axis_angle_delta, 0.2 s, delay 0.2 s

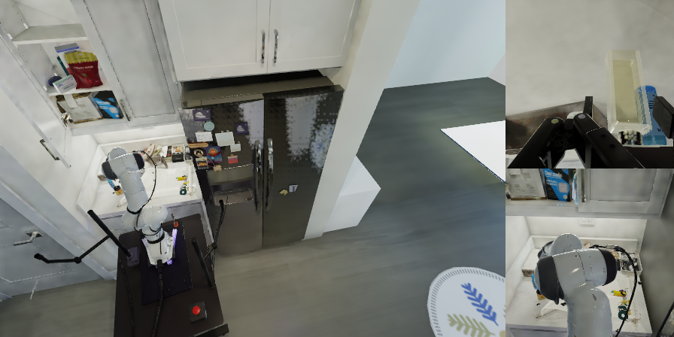R 598 216 62, 34 55 -77, -85 53 0, 60. Camera -940 -346 1503, 65 -24 -72, -34 -94 0

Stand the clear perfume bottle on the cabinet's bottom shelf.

position: -0.2 0.0 0.0; rotation: 0.08 0.97 0.22 0.2; gripper: 6.0
